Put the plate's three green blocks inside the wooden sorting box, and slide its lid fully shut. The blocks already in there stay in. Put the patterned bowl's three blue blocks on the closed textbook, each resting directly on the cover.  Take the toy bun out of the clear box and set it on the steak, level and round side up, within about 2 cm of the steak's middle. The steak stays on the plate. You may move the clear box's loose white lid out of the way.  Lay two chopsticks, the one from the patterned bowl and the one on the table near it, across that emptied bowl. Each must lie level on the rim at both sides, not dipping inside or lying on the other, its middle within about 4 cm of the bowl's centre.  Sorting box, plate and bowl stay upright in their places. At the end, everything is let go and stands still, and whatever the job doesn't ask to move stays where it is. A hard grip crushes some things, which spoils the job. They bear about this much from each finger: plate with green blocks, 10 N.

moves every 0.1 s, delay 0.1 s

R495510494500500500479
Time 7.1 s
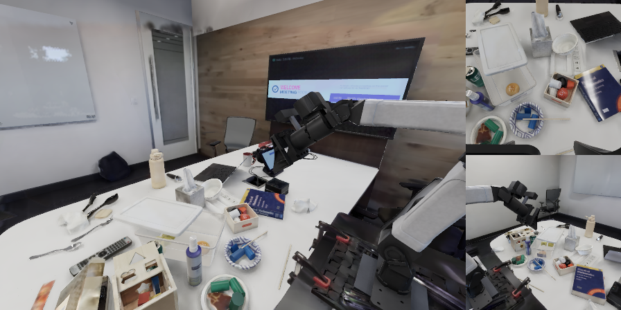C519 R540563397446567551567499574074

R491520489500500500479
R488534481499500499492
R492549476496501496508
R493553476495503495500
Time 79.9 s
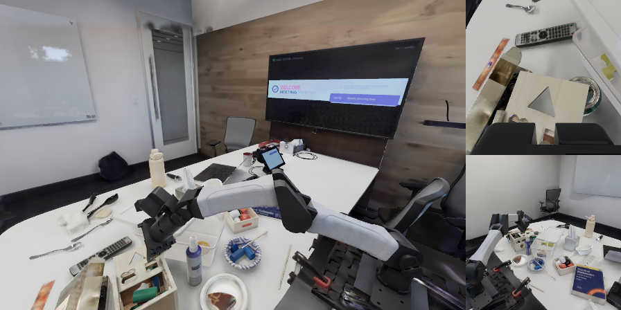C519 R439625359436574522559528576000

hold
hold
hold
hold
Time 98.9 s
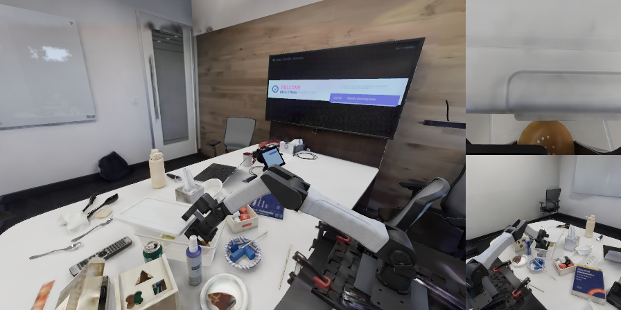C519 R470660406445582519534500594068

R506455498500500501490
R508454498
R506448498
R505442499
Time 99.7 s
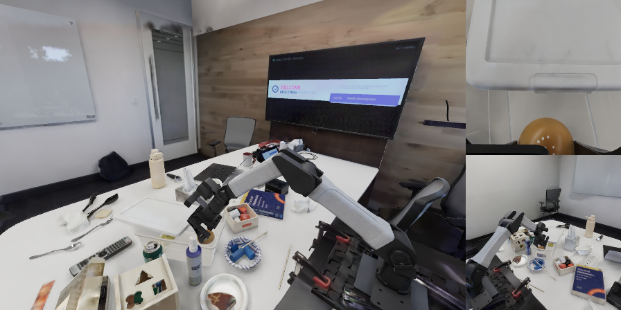C519 R475641403448583518534501594068

R508435494502500504490
R511438492501500503490
R513440489
R513440487
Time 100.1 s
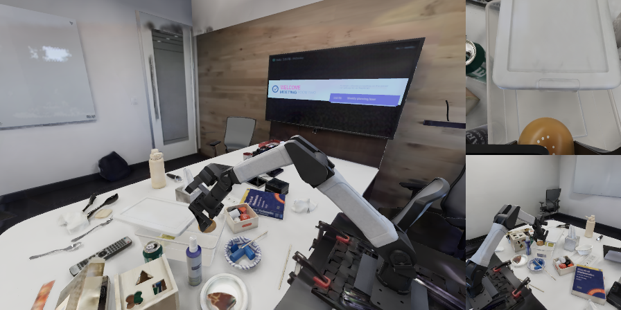C519 R477627402447583518534501594068

R515442483
R516443480501499503490
R519449475
R521454472
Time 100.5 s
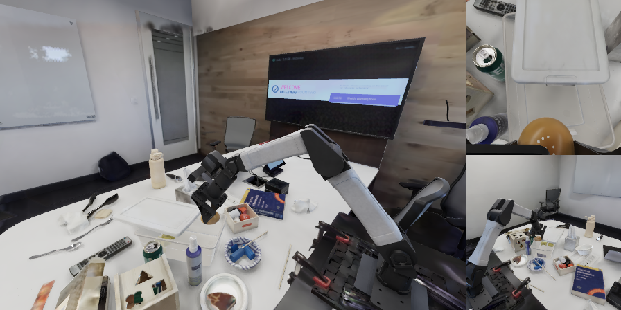C519 R481614398446582518534501594068

R523470467
R523483463
R521497463
R519506465
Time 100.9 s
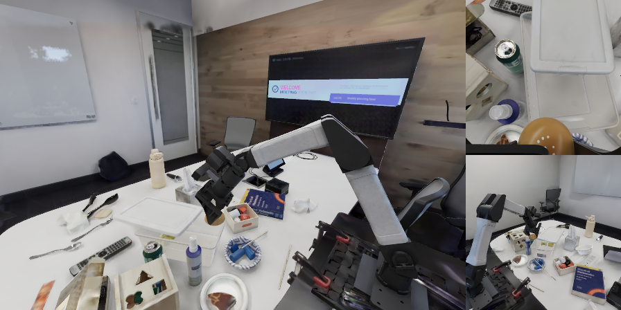C519 R486609387446582517532501595068

R517511469
R516512472502503501490
R515515476501503500490
R515518480501503499490
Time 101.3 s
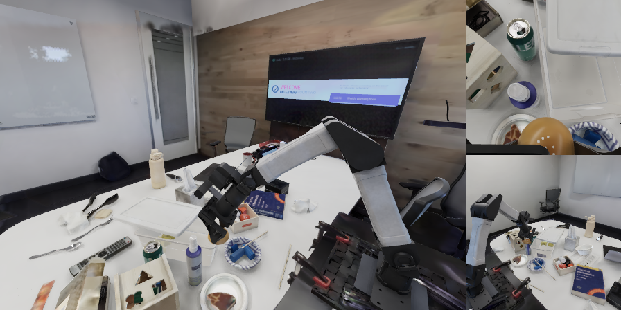C519 R490618376447583517532501595068

R514519483500502499490
R514522482
R515527479
R516533476
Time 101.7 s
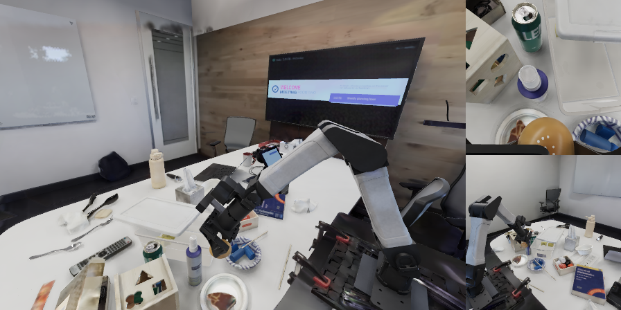C519 R491625370446582518533501595068

R518538475500502496490
R519540477500502496490
R519540478500502496490
R518538482500502497490
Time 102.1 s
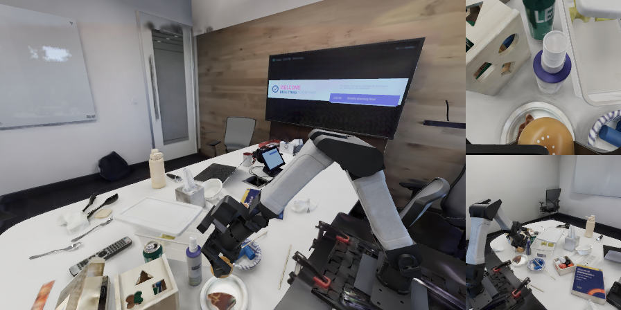C519 R493636362446582518532501595068

R517535485501502497490
R516526490501502497490
R512521493501502498490
R507517495
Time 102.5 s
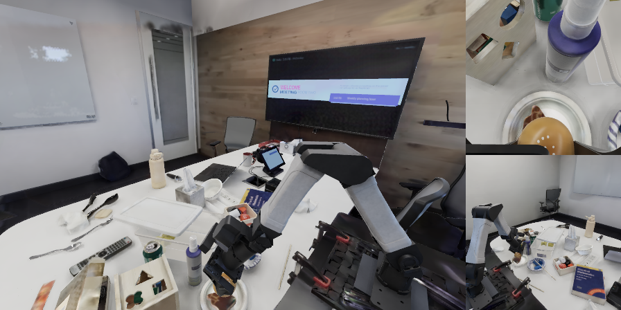C519 R496646357447582519533500595068

R506515496
R506514497500501499490
R503511499
R501509500
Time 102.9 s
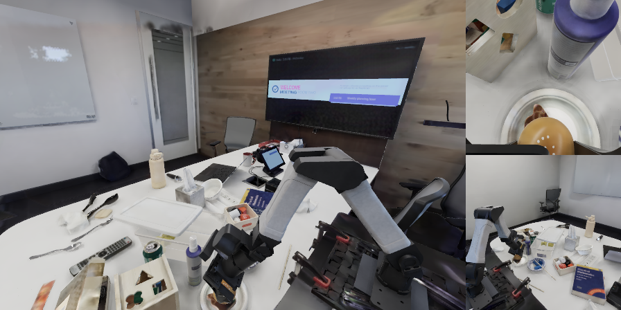C519 R495651355446582519533500594068

R502507500
R498504500501500501490
R494501501501500503490
R492501501501500503490
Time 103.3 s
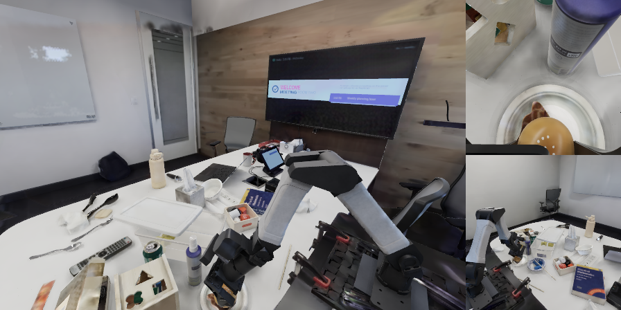C519 R496655355447583519534500594068

R494500501
R495498501
R494495501
R495495501
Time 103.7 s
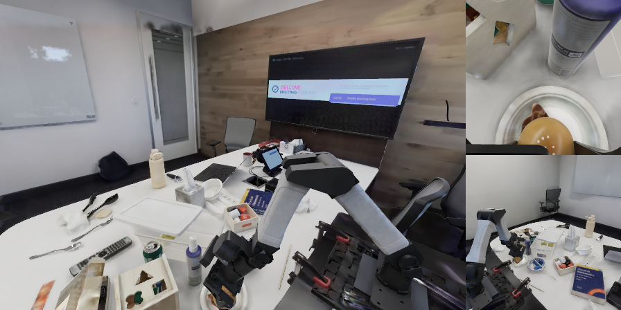C519 R496656355447582519534500594068

R495495501
R495495501
R496495501
R497496501
R497496500
R498496500
R498497500
R498497500
R498497501
R498497501
R498497501
R499497500
R499497500
R499497500
R499497500
R499497500
R499498500
R499498500
R499498500
R499498500
R499498500
R499498500
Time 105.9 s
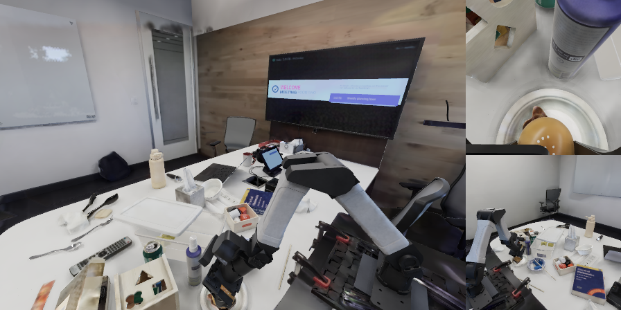C519 R495656356446582520534500594068

hold
hold
hold
hold
R501500500500500500514
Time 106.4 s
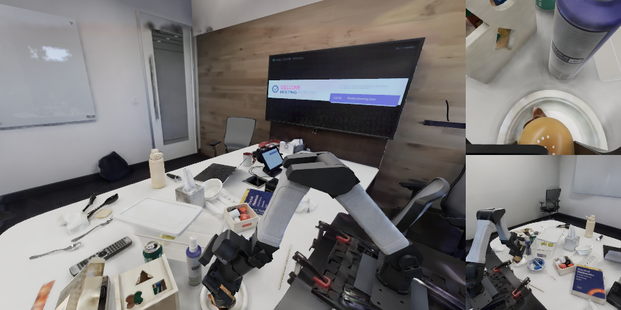C519 R494655356445581520534500594068

R501501500500500500507
R501500500500500500507
hold
hold
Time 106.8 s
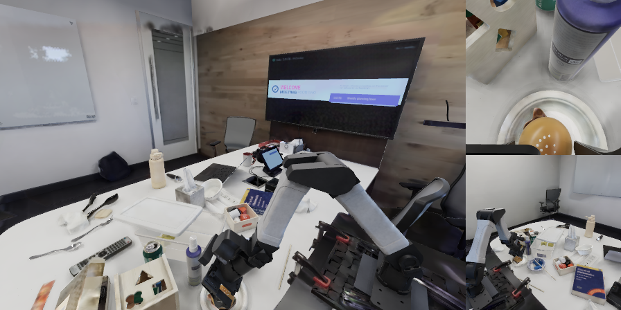C519 R494655356445581520534500594074

R501502500
R502502500
R497490501500500502500
R493479501500500504500
R494474501500500503500
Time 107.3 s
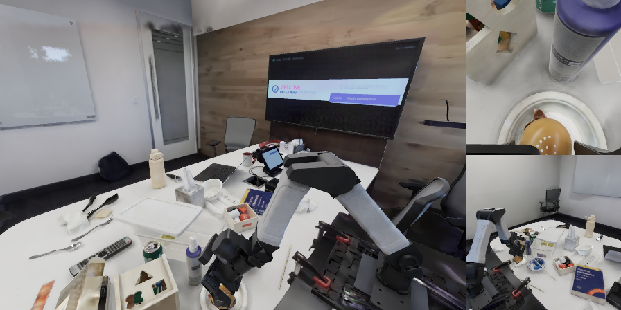C519 R493653356444580520534500594074

R499476500
R506485502
R508489504500498497500
R513490512500495496500
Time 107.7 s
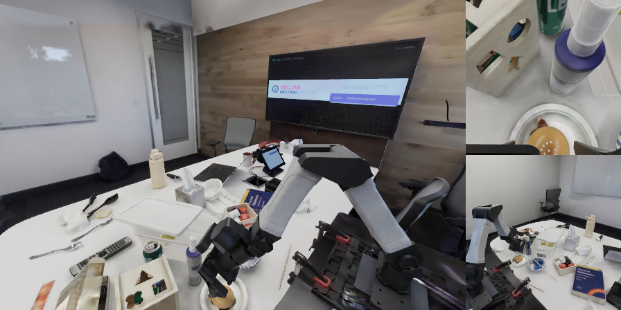C519 R491644356441578520534501594074

R517489519500493496500
R523489527499488495500
R530492531499485494500
R526488533500480495500
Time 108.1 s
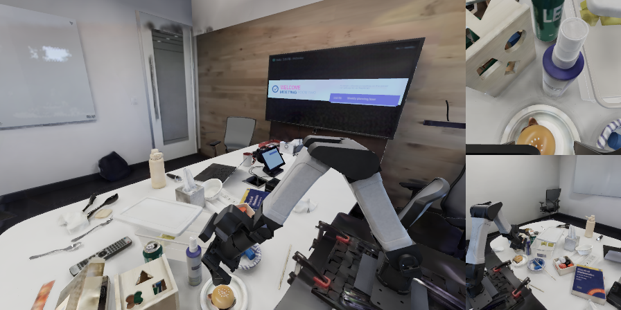C519 R493638362441578518528499596074

R519484533501476496500
R519484531501473496500
R518485532502472497500
R508487522501478500500
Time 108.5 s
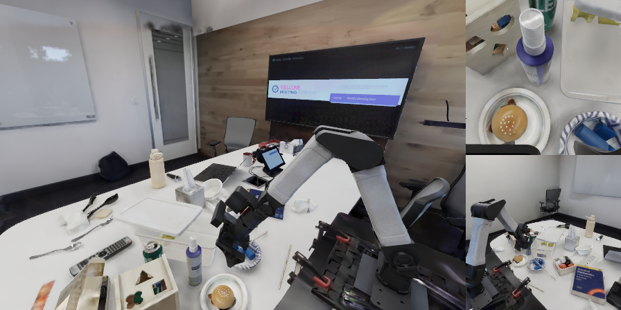C519 R502634374445583507510498600074

R508487523502477501500
R513488526502475499500
R509490520501480500500
R506494521502483501500
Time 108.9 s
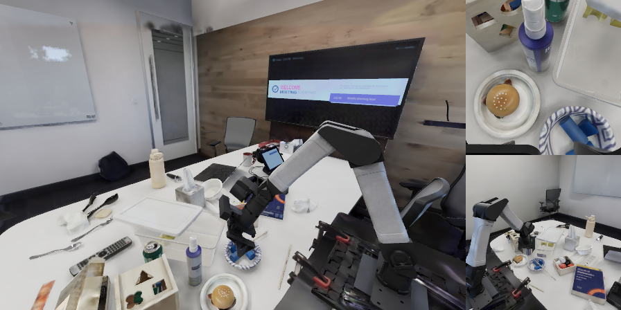C519 R508631381448585496489498599074

R506499516501484500500
R511505515499484497500
R514509518499485496500
R519511526500481496500
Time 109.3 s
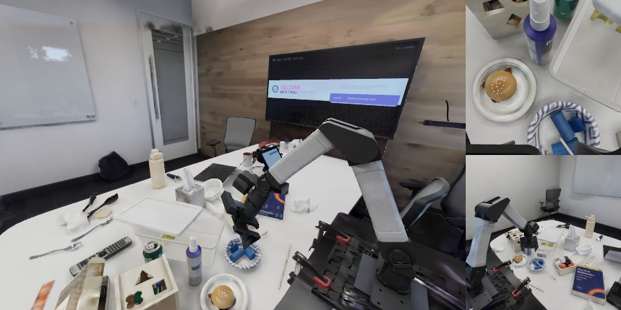C519 R510629386451586489474497596074

R524513530500477495500
R527515535501475495500
R525515538502473497500
R524519535502472497500
